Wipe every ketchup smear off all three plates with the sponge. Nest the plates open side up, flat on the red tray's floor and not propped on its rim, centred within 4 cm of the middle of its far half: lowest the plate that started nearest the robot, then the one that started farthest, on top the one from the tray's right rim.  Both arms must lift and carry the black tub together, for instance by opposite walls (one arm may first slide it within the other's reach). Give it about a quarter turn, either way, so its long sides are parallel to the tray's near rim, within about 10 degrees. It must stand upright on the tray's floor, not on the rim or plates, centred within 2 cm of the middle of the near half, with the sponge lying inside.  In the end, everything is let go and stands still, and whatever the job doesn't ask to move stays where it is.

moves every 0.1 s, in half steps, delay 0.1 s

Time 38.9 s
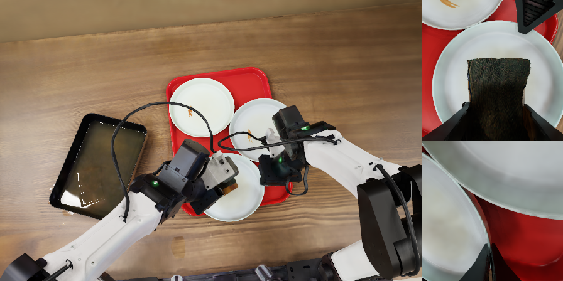C572 R531710289464592484593537505003 L503696284549585520554488417045

hold
L502516499
L506534498501500502500
L504564489498500505500
L495590478494498511500
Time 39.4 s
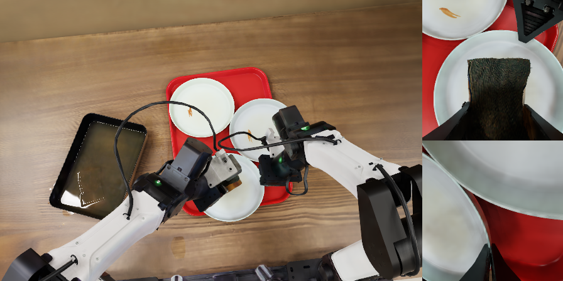C572 R531710289464592484593537505003 L506697287552582522553490416045

L481588471490496513500
L474570474490494513500
L475542482493494509500
L476530484495494509500
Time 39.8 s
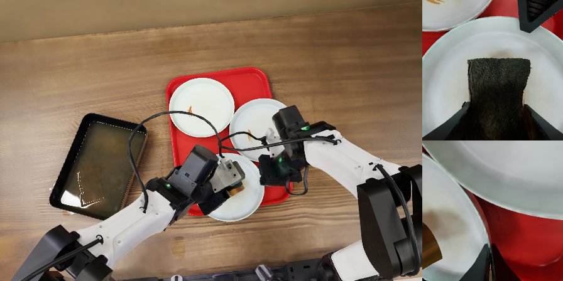C572 R531710289464592484593537505003 L507706285551583521551490415045

L476526484495494509500
L475526482495494509500
L476526484495494509500
L476526484495494509500
L482520503494494507500
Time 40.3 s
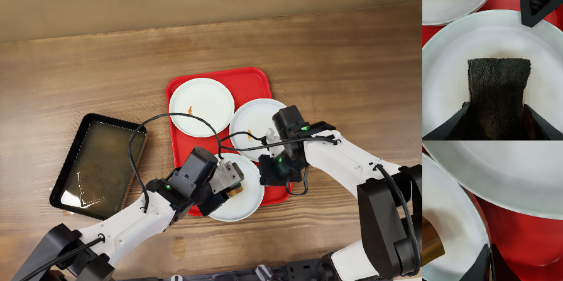C572 R531710289464592484593537505003 L506708285550584520552490415045

L490514522497496503500
L494512548
R496498500 L498506571
R496498500 L497502545
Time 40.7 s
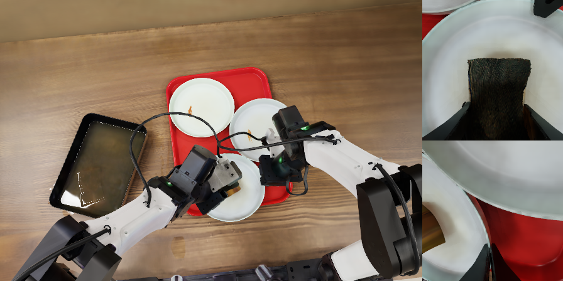C572 R532710289465592484593536505003 L505710287548585520554489416045

R496498500 L496498506
R497498499 L496494465
L495490441
R497498499501500502514 L495482452
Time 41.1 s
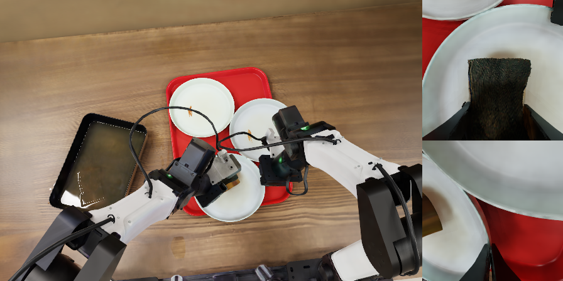C572 R532710289465592484593536505003 L505710289548585520554490416045

R497498499501500502514 L498478479
R500496500500500500508 L496438506
R504494500 L500394520
R511478506 L494364527510498493500
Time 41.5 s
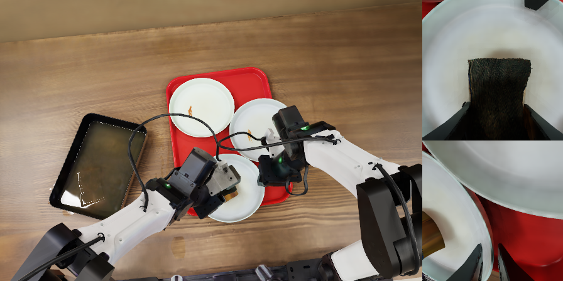C572 R531710289463591483592538504016 L503707282545588515553487416045

R515460511 L488356527518498490500
R521438524509500501500 L439388489520498491500
R525422533512502502500 L400420460523500492500
R506430545514518498529 L375446436524502494500
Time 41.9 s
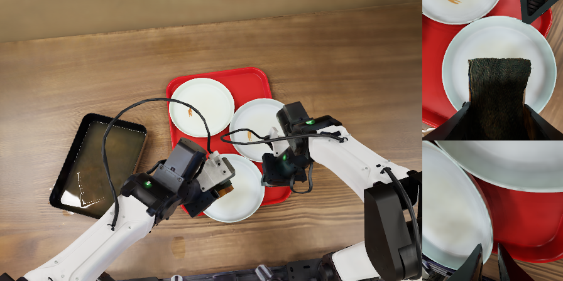C572 R533704288464591480593537502016 L497689281546586521555490417045

R486444554514534498529 L368466421518508497500
R460466559511560495514 L397474433516512497500
R442480562508580494500 L427478446515514496500
R430488565505594491500 L466486467511516495500
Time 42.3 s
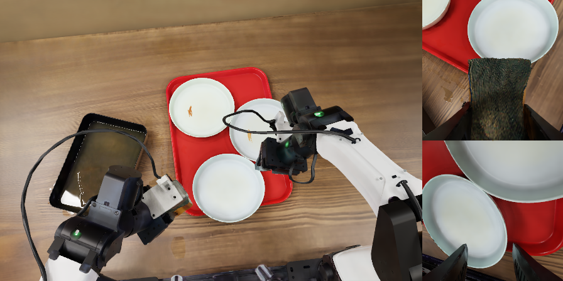C572 R529696296460591493591539489045 L475683270544584530559498419045

R434490565502606488500 L491494480507516495500
R438492570501612487500 L506496489504514494500
R443498575501616487500 L506500489500508496500
R448508577500618485500 L504502489498506496500
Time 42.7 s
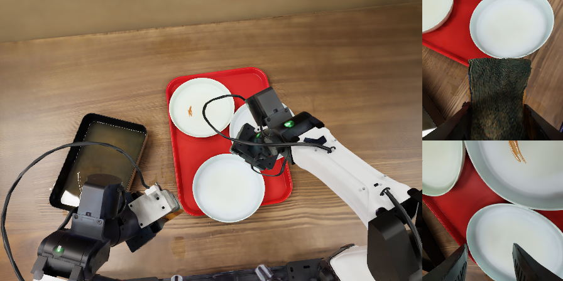C572 R514694305462592513579539453045 L472681268546583532555502417045

R451510580502618484500 L502502490497504497500
R463516577506602484500 L503502492
R476524571509586485500 L502500495
R499530553508560488500
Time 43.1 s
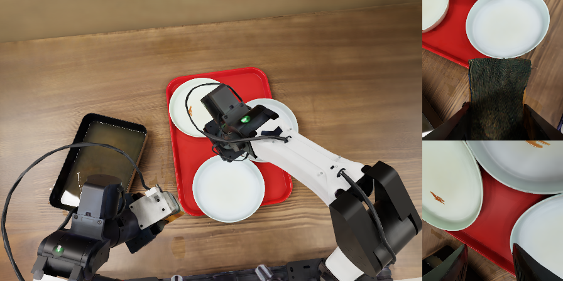C572 R502696315477594525550534420045 L472682267548582530554500416045

R509530537509538490500
R514516527509522492500
R511508521509514492500
R512506517507510491500
